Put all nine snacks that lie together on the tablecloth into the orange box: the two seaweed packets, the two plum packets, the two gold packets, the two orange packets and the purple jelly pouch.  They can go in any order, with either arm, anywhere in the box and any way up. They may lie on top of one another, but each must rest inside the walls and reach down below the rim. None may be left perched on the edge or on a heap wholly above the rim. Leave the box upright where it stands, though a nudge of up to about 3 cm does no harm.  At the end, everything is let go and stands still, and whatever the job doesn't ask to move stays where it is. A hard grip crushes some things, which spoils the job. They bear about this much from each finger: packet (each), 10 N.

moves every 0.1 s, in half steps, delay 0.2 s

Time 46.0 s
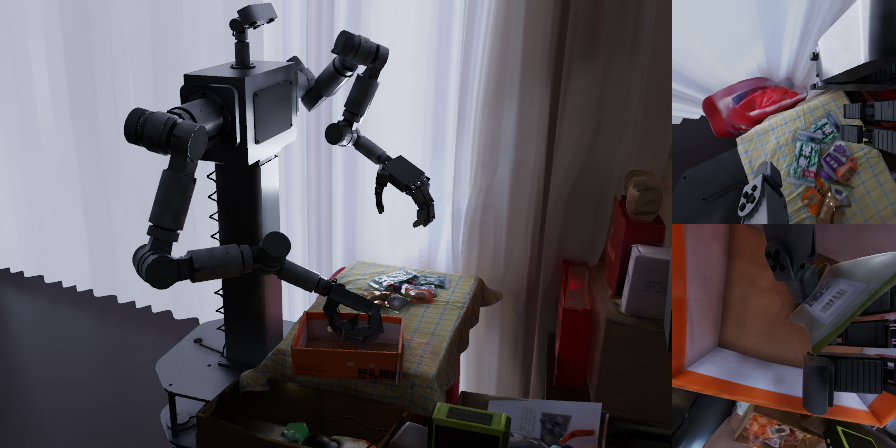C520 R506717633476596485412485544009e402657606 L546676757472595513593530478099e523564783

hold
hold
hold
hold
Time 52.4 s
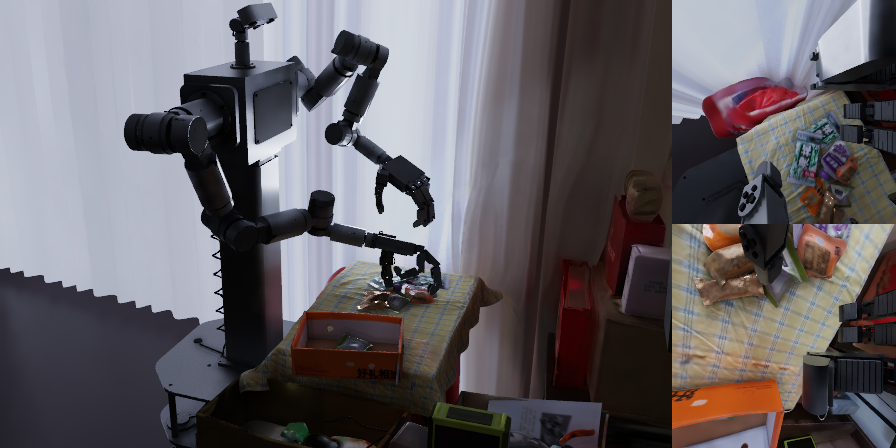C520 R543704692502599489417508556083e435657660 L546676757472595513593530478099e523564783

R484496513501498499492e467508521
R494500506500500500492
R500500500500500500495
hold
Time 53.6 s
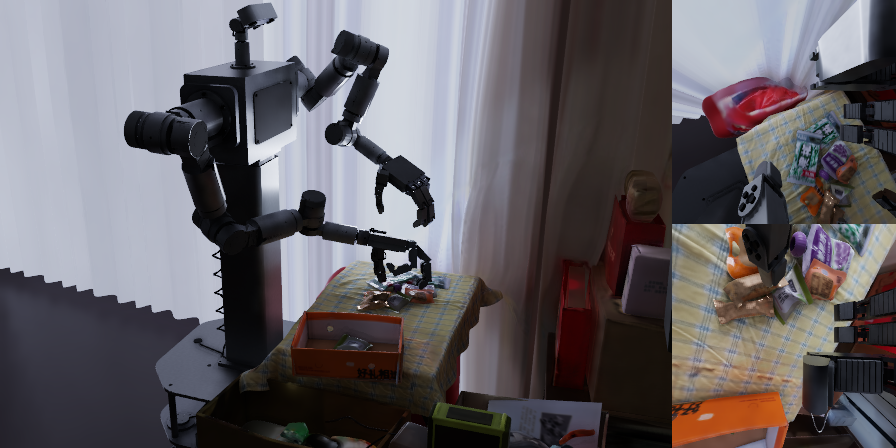C520 R544706699504600496414505551098e434657661 L546676757472595513593530478099e523564783

R525530511501496499510
R510534504
R504530501
R501526499
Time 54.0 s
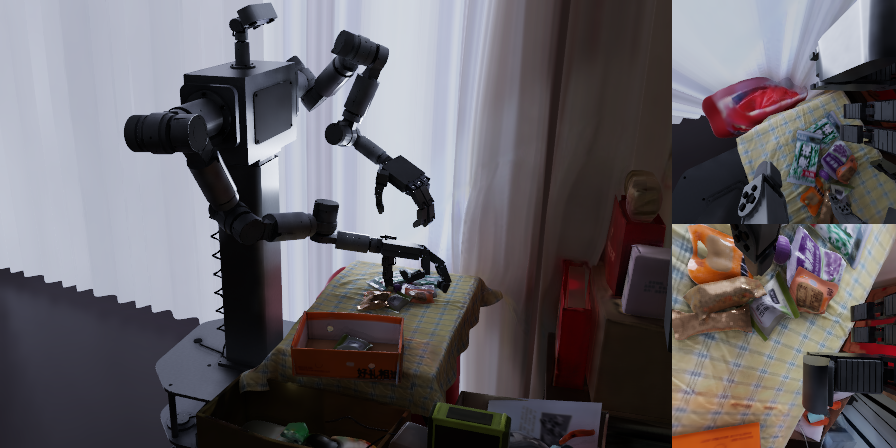C520 R550712702505600501412504548121e443651663 L546676757472595513593530478099e523564783

R501524499
R510512487
R518502476
R520500475
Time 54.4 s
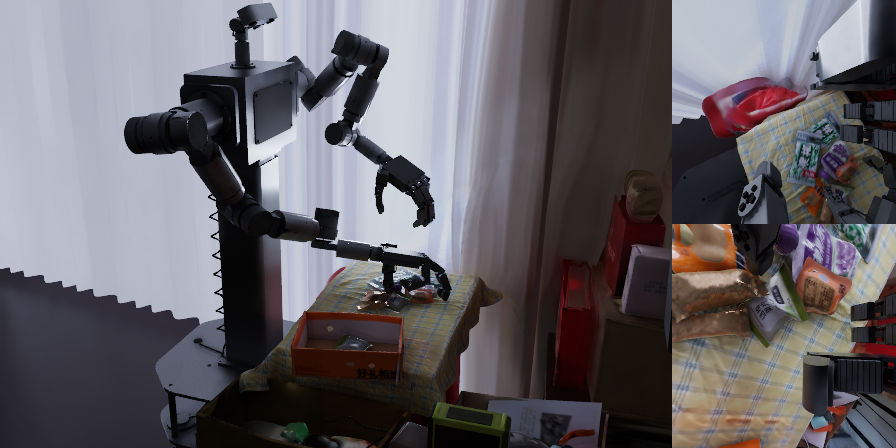C520 R552717701505600501412504548121e447647664 L546676757472595513593530478099e523564783

R517500475
R513498476
R509500477
R506500475
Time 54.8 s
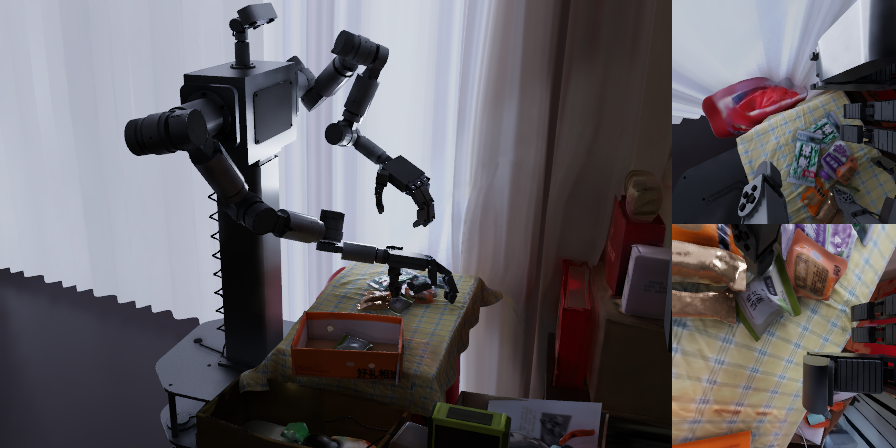C520 R555716696505600501412504548122e449647662 L546676757472595513593530478099e523564783

R503500472
R500498483
R499494496
R500480503
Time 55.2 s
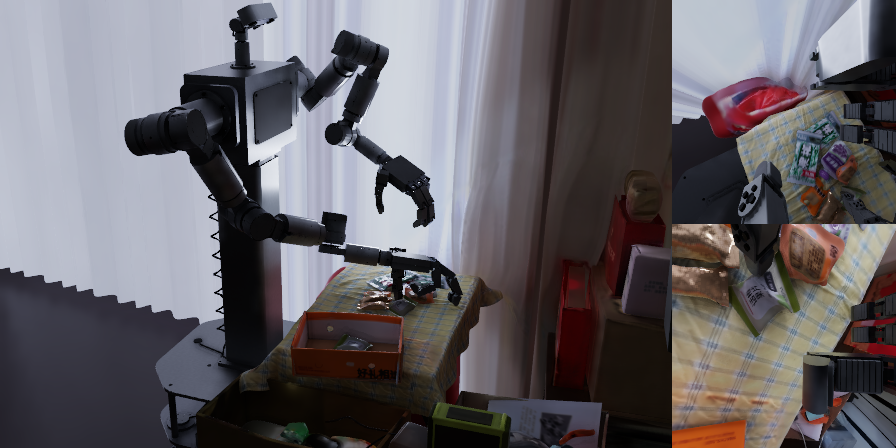C520 R556716691505600500412505548122e448649658 L546676757472595513593530478099e523564783

R499470504
R484466510500500500495
R470464513497502503495
R452470517493506504492
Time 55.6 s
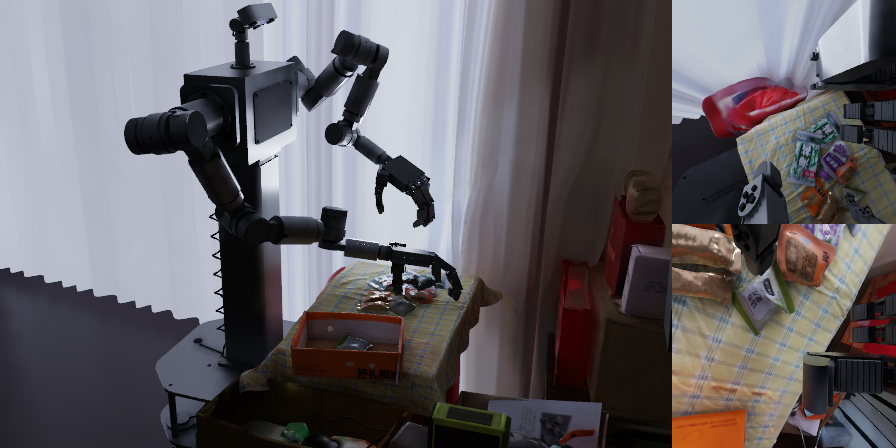C520 R554709693505600498412506548118e442653658 L546676757472595513593530478099e523564783

R439472518492508503492
R448482515492506503492
R462488513494504503492
R480494506499502501492
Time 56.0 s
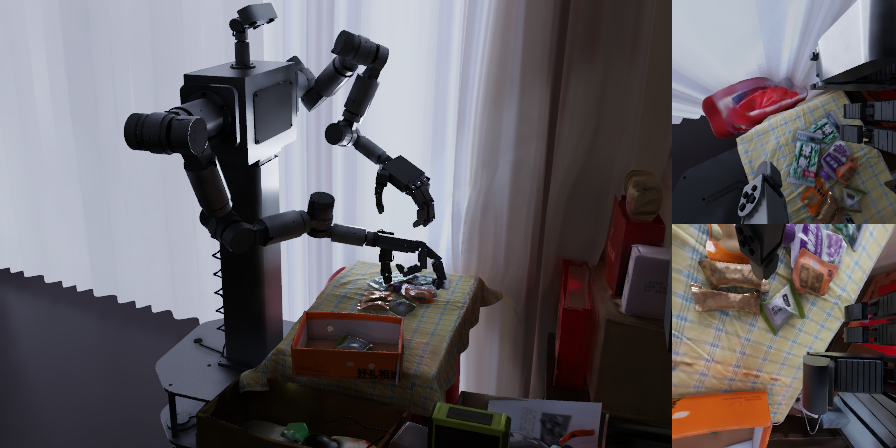C520 R545704696504600491414508550106e435657659 L546676757472595513593530478099e523564783

R494500503500500500492
R500500500500500500495
R500500500500500500492
R500500500500500500492
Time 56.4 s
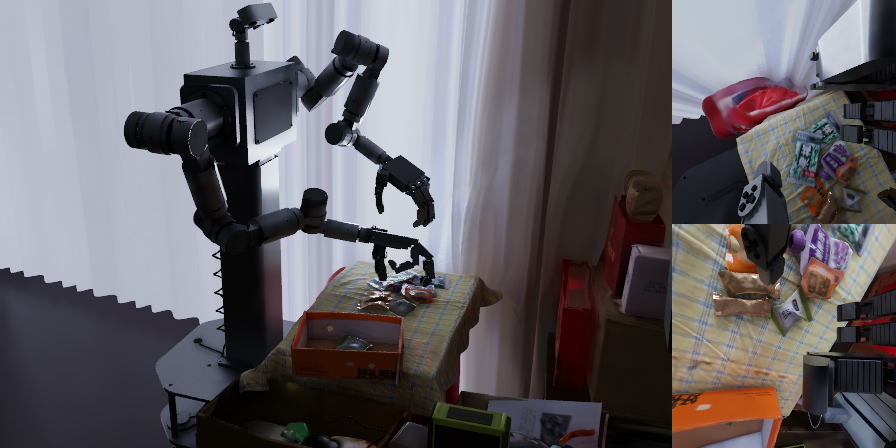C520 R542703696503599490414507551082e432658660 L546676757472595513593530478099e523564783

hold
R500500500500500500496
R500500500500500500495
hold
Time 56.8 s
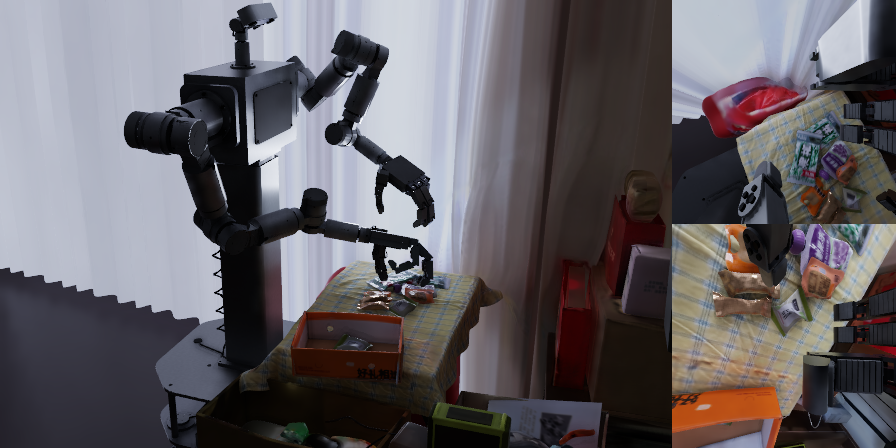C520 R542703696503599490414507551073e432658660 L546676757472595513593530478099e523564783

hold
hold
hold
R513506496503502500510
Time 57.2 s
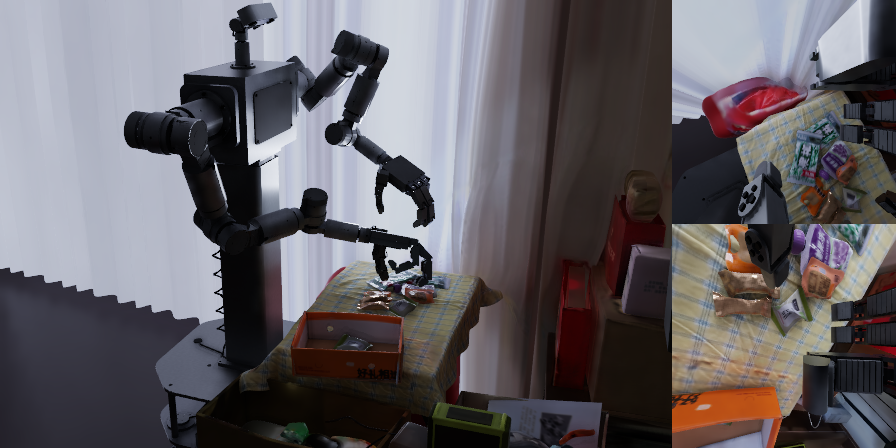C520 R542704696503600491414507551074e434657660 L546676757472595513593530478099e523564783

R527512493503502500510
R544520490503502500524
R554528489504502501521
R540534492501502501510
R521536496
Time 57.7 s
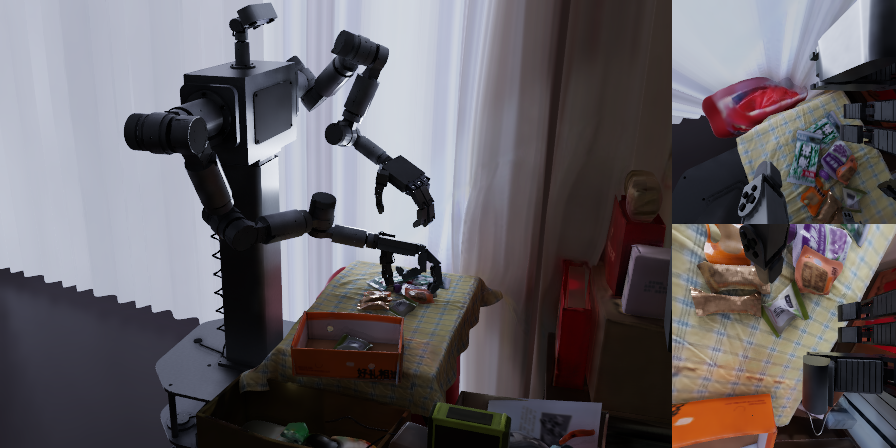C520 R551709694502600494415504553098e440653662 L546676757472595513593530478099e523564783

R507532499
R503524497
R501522499
R501522499
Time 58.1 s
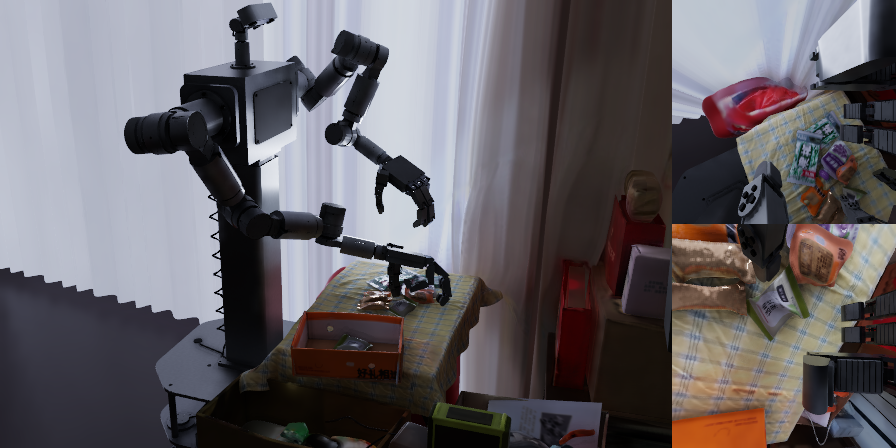C520 R552716694501600494416504554099e447647664 L546676757472595513593530478099e523564783

R503512489
R503502480
R500502475
R494506475e485524465
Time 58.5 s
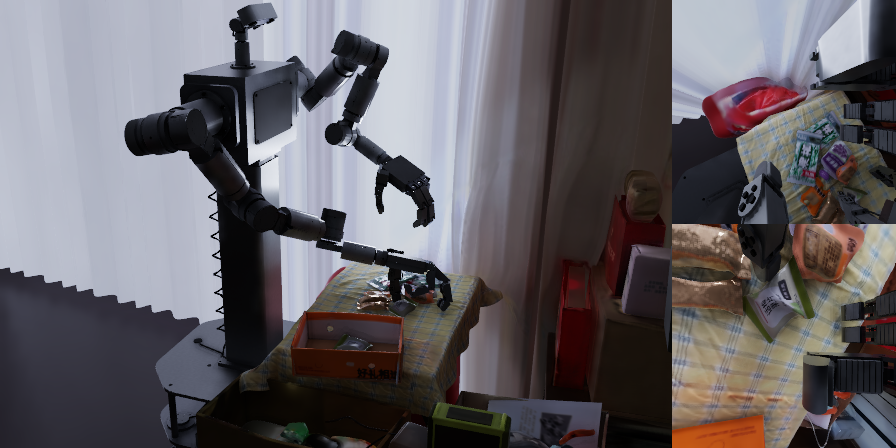C520 R553718691502600494416505554099e449646663 L546676757472595513593530478099e523564783

R494506475e489520466
R496506473
R502506476
R504506479
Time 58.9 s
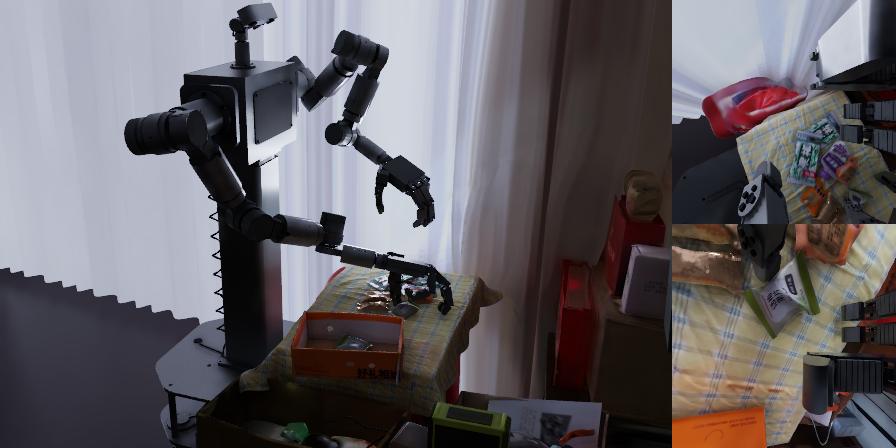C520 R552719686502600494416505554099e447649658 L546676757472595513593530478099e523564783

R503504489
R501502496
hold
hold
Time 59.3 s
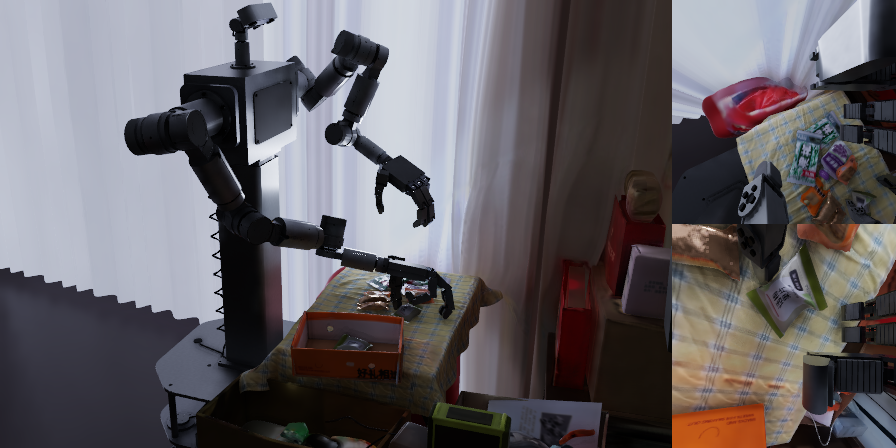C520 R553719684502600495416504554099e447650656 L546676757472595513593530478099e523564783

hold
R494502491503504500500
R492502483506508500500
R489504477506510500495
R489504477504512501495
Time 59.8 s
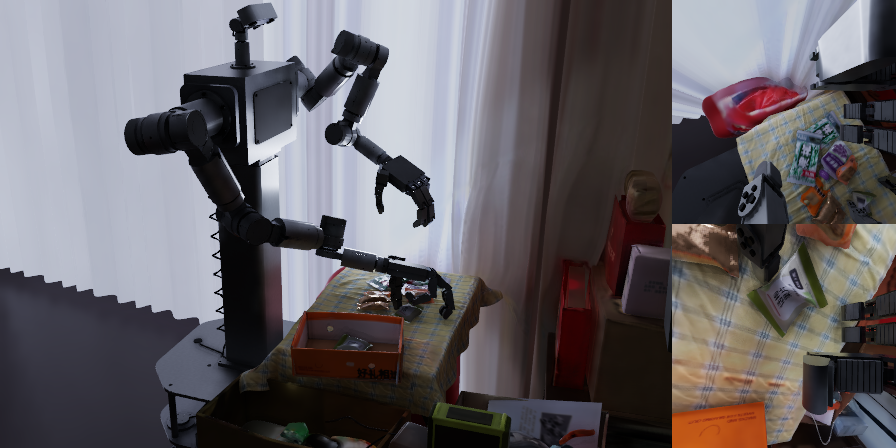C520 R552719682502600496417504556099e446651656 L546676757472595513593530478099e523564783

R489506480503512503492
R489504483503512503494
R494502489501506501500
hold
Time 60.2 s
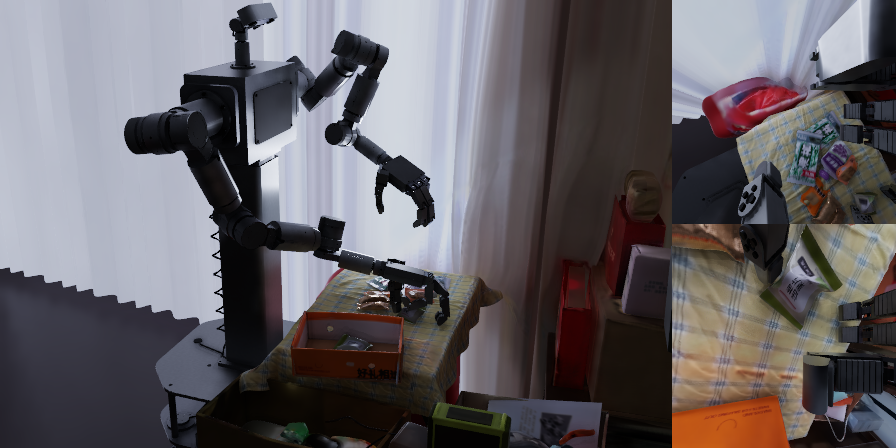C520 R550720677500600498422501563084e444653655 L546676757472595513593530478099e523564783

hold
hold
R503504511497496494495
R504506521493492490495
R501506513492494497492
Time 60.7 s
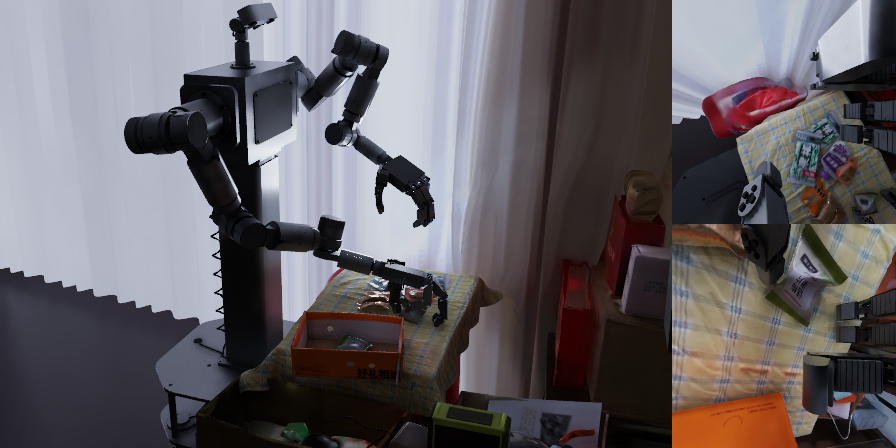C520 R550720678502600498422503563084e444652655 L546676757472595513593530478099e523564783

R500504503499498504492
R493508501503500503492
R500500500500500500495
R500500500500500500493
